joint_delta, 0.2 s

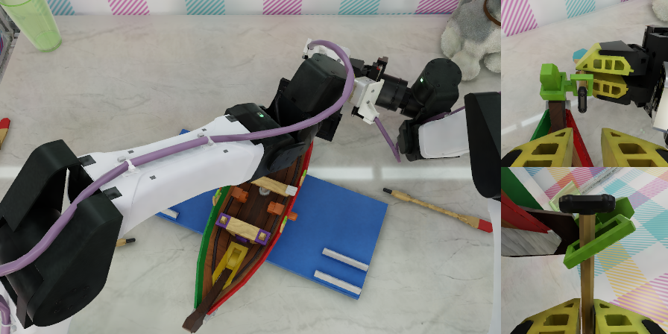R joints 4 145 78 74 -63 -50, 526 -120 98, 39 92 5, 48 -25 84, 6. L joints -48 122 92 -7 -22 -12, 440 -87 146, 77 -30 -56, -39 -92 -5, 19. Camera 12 2 714, 46 3 -89, 1 -100 -2

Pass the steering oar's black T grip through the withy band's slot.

R500500500500500500494 L509530539503503511501
